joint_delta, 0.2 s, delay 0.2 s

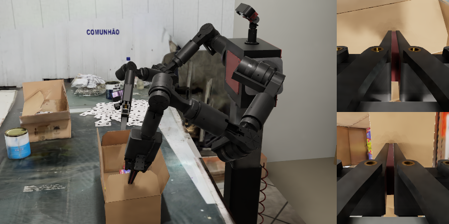R joints -37 92 85 -64 56 69 36, 543 200 206, 13 80 -59, 5 -60 -80, 0. L joints 61 42 -115 -72 -71 105 -98, 514 625 207, 24 -40 -89, 97 5 24, 0. Camera 506 1777 862, -10 -93 -34, -99 10 0

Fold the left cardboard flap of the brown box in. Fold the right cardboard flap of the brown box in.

R529523492557484480486500 L482513551466516500450500
